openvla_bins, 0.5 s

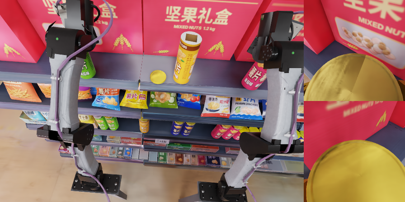R 427 -174 585, 67 -23 71, 68 57 -46, 84. L -280 -229 590, -54 -36 76, 82 -43 38, 84. Camera 1173, 2 -55 -84

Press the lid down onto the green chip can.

128 140 147 118 119 134 232 129 141 147 122 131 126 233
